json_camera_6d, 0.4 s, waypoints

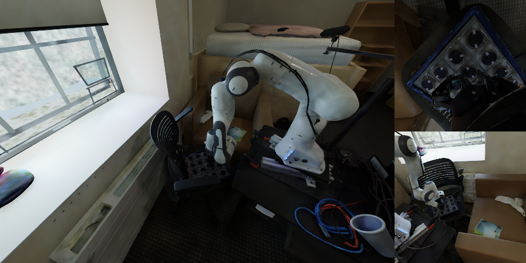R 107 261 1033, 3 76 64, -47 58 -67, 45. Camera 618, 0 -76 -65
{"arm": {"position": [0.107, 0.261, 1.033], "rotation": [0.882, 0.280, -0.378, -0.469, 0.580, -0.666], "gripper": 0.045}}

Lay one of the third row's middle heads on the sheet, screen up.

{"arm": {"position": [0.124, 0.211, 1.021], "rotation": [0.883, 0.279, -0.378, -0.469, 0.580, -0.667], "gripper": 0.027}}
